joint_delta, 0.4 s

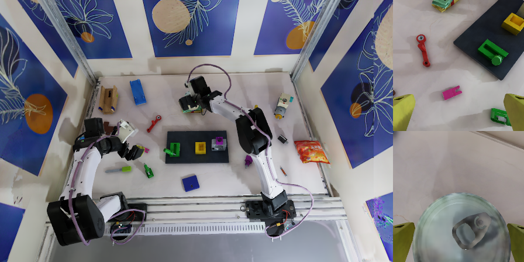R joints 32 132 106 -19 2 2, 529 12 88, 62 35 -70, 48 -88 0, 93. L joints 11 62 43 -43 39 51, 261 250 144, 47 -54 -69, -75 -66 0, 93. Camera -169 -15 949, 51 1 -86, -2 -100 -2

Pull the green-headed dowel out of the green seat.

R500500500500500499459 L500500500499500500500
